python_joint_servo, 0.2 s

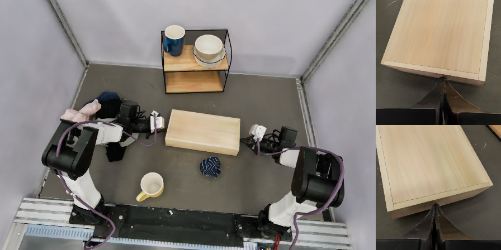R joints -12 98 34 15 -68 -59, 335 -233 56, 44 85 -29, 90 -39 20, 0. L joints -14 105 47 16 56 51, 356 96 60, 21 -90 -38, -97 -13 -22, 0. Camera -83 -14 921, 48 1 -88, 7 -100 2
right.servo_j([-0.211, 1.704, 0.586, 0.267, -1.187, -1.036])
right.gripper.move(0.000)
left.servo_j([-0.240, 1.828, 0.815, 0.277, 0.975, 0.892])
left.gripper.move(0.000)

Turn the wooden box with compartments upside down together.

right.servo_j([-0.204, 1.744, 0.624, 0.125, -1.192, -1.066])
left.servo_j([-0.261, 1.887, 0.843, 0.234, 1.024, 0.867])
